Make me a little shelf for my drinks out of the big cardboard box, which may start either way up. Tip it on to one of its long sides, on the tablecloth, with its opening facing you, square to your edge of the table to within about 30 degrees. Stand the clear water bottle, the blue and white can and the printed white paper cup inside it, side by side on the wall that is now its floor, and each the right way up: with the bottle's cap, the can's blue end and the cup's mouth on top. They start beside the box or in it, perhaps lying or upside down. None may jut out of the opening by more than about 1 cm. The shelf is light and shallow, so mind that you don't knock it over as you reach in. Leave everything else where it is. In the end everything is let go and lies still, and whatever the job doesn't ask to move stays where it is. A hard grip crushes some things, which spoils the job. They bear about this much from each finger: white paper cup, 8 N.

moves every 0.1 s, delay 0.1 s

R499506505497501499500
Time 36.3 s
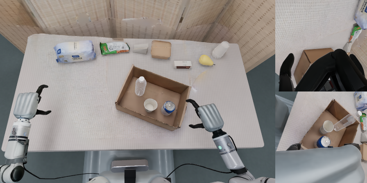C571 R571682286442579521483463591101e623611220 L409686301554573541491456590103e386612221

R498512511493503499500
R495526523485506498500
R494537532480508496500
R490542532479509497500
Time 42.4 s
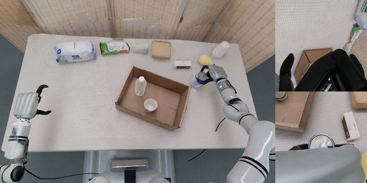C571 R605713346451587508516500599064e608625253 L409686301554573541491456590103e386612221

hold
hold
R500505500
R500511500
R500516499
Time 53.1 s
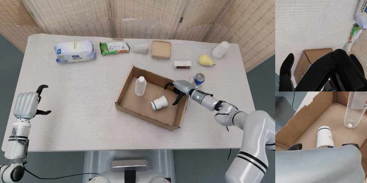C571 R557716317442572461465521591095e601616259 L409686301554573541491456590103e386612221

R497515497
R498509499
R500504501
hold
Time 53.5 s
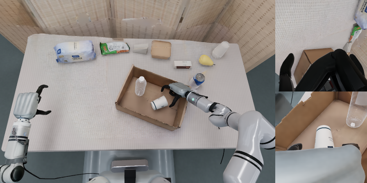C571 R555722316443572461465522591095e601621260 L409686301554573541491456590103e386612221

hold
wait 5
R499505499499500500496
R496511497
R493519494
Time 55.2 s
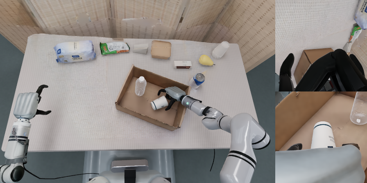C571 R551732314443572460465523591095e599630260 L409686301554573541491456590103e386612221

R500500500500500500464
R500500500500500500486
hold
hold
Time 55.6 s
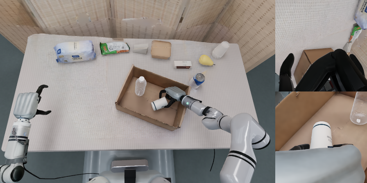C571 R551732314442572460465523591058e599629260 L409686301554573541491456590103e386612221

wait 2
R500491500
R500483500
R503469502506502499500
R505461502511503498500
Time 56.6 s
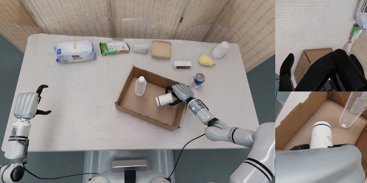C571 R557713315442581488478498598058e611622250 L409686301554573541491456590103e386612221

R525470502522518498500
R526472500522517497500
R530475497520516494500
R532477495519515490500
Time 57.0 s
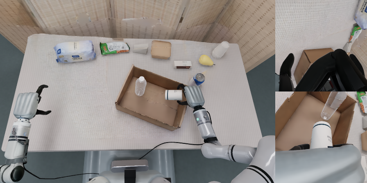C571 R568702315448581527501469595058e616631241 L409686301554573541491456590103e386612221

R533480493518514487500
R534482492517514485500
R536485490514513482500
R535487489512512481500
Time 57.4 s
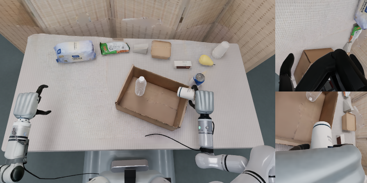C571 R582695313473579555509445583058e616642234 L409686301554573541491456590103e386612221

R533493489507510479500
R529498488503509479500
R525505488495506479500
R523512487489504479500
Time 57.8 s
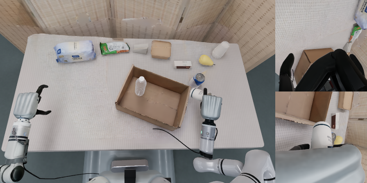C571 R596693309506577563502437578058e615647231 L409686301554573541491456590103e386612221

R522518487485503479500
R520522487482502479500
R518523488480501481500
R518524487479501482500
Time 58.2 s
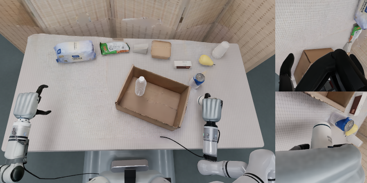C571 R605701304535582545488456589058e616643232 L409686301554573541491456590103e386612221

R517525487479501483500
R517526487479500484500
R514523489483500487500
R511521491486500490500
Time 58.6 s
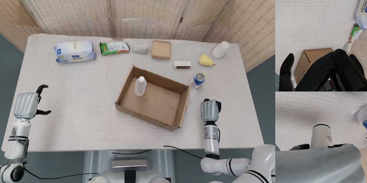C571 R613711299556580521481487597058e617638235 L409686301554573541491456590103e386612221

R506516495491500494500
R503512497494500497500
R501506499
hold
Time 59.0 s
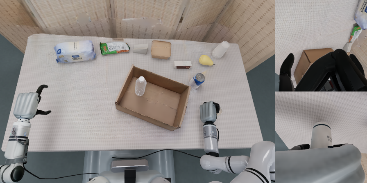C571 R616716297563577512481500598058e616637238 L409686301554573541491456590103e386612221

hold
hold
R499506500
R499512500
R498516500
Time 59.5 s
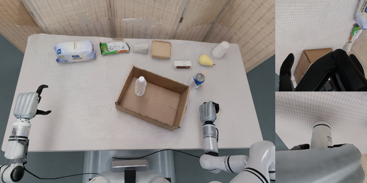C571 R616718297563576512481501598058e615638238 L409686301554573541491456590103e386612221

R499517500
R500512499
R500506499
hold
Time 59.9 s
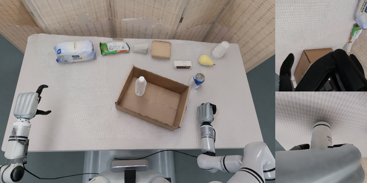C571 R616723297563576512481501598058e614643238 L409686301554573541491456590103e386612221

hold
hold
hold
R500500500501500500529 L500500500500500500490
R500500500501500500529 L500500500500500500490
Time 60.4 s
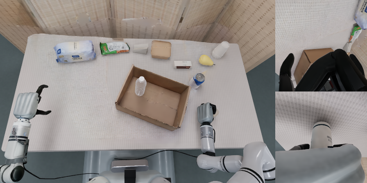C571 R615724297563576512481501598062e614643237 L409686301554573541491456590102e386612221

R500500500500500500517
R501500500500500500505
hold
hold
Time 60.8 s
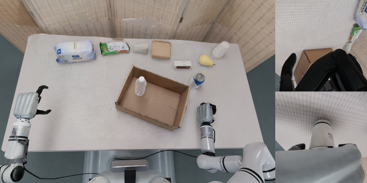C571 R615724297563577512481500598081e614643237 L409686301554573541491456590095e386612221

hold
R494493499 L510501503499500499500
R489486498 L521502506498501498500
R482478498 L547503513497503495500
R480474498 L563504518496503493500
R489474493 L578504520495504491500
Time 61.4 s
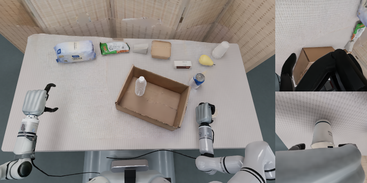C571 R610718295564576512480501598081e614641238 L420687305557573538492459591095e387615226

R501475488 L580504521494504491500
R511477484 L582503521493503491500
R513480484 L581502520492502492500
R511487487 L580502518489500491500
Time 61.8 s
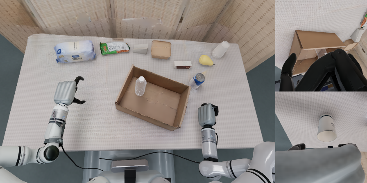C571 R611708291563577512481500598081e617635237 L450689315565570529492468594095e394626244

R507492492 L579502517487498492500
R502497496 L578501517487497493500
R501499498 L577501517487496493500
L573505516488496494500
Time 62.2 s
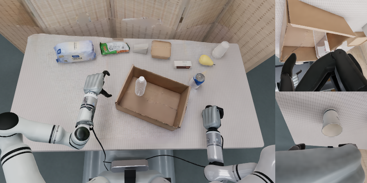C571 R614705288563576512481500598081e619631234 L481690323571567520486486598095e415632264

L570508514489496494500
L552512509493497496500
L536513505496499498500
L518513503
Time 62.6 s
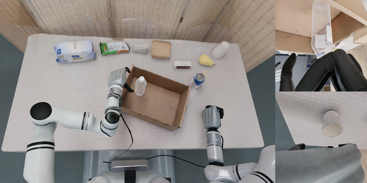C571 R614705288563576512481500598081e619631234 L504694329575564515481499598095e436635272

L512509502
L505505501
L502501500
hold
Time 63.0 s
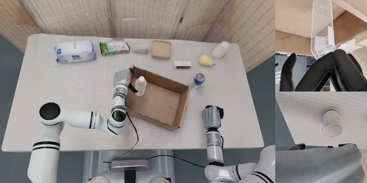C571 R614705288563576512481500598081e619631234 L508697330575564514481500598095e441637272

hold
L506504501
L511508502
L518514502
L521517503
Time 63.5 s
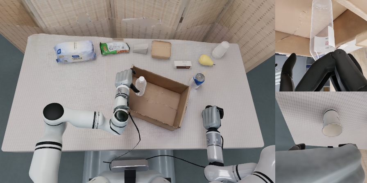C571 R613705288563576512481500598081e619631234 L511699331575564515481500598095e443638272

L517514501
L511509500
L505504501
L502501500
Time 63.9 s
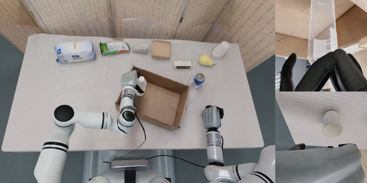C571 R613705288563576512481500598081e619631234 L517703331575564514481500598095e449641272

hold
hold
L500500500501500500460
L500500500501500500460
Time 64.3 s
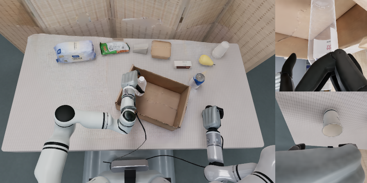C571 R613705288563576512481500598081e619631234 L517704331575564515481500598083e450641272

L500501500500500500463
L500501499500500500479
L500501499500500500479
L500501500500500500479
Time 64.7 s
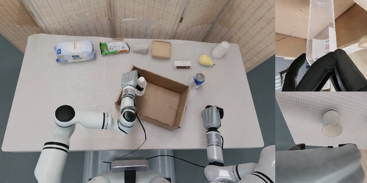C571 R613705288563576512481500598081e619631234 L517703332575564515481499598057e450641272

L500494500
L500487500
L497471502502500498490
L494457506505499495490
L481451510510498489490
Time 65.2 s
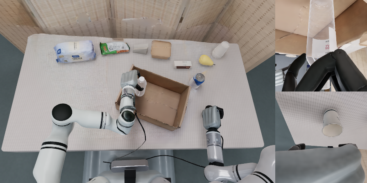C571 R613705288563576512481500598081e619631234 L516698330576563515481500598057e447639272

L471451512514497484490
L461455513515497484490
L459457512514498484490
L453469511510500491490
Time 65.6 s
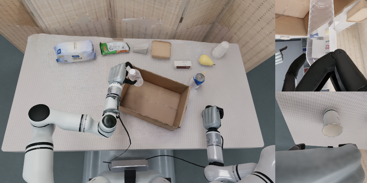C571 R613705288563576512481500598081e619631234 L505680334586543526476488596057e430636270

L448479511507501498490
L440492511502501505490
L436499511499501509490
L433506511497501510490
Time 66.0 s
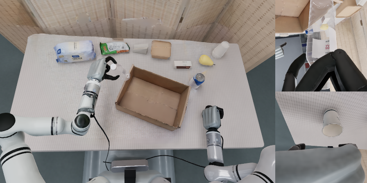C571 R613705288563576512481500598081e619631234 L483676336587541527478483596057e410630261

L432509511496500510490
L431512512495499508490
L430513512494499507490
L430515512495500507490
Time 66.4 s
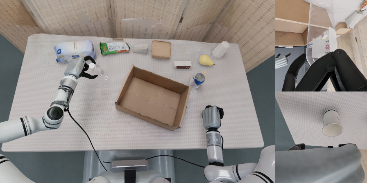C571 R613705288563576512481500598081e619631234 L457682339582553522480490597057e397618250

L430515513495500507490
L432518512495500506490
L434519512496499506490
L448518510497500504490
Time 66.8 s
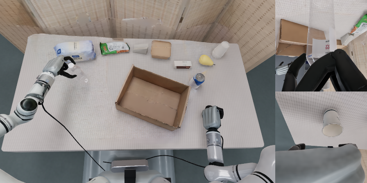C571 R613705288563576512481500598081e619631234 L430690341578561517481497598057e393615242

L462516508498500503490
L479511505
L487508504
L495502504
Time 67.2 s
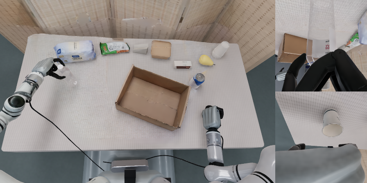C571 R613705288563576512481500598081e619631234 L416697342575564514481500598057e391621240

L497498504
L498495504
L498495504
L498495504
L498495504
L499496503
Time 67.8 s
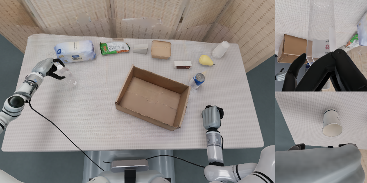C571 R613705288563576512481500598081e619631234 L416698343575564515481500598057e391623239

L499498502
hold
hold
hold
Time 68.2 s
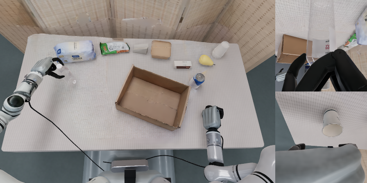C571 R613705288563576512481500598081e619631234 L415697343575564515481499598057e391623240

hold
L501506499
L501512499499500500490
L500517499
L499518500
L500513499
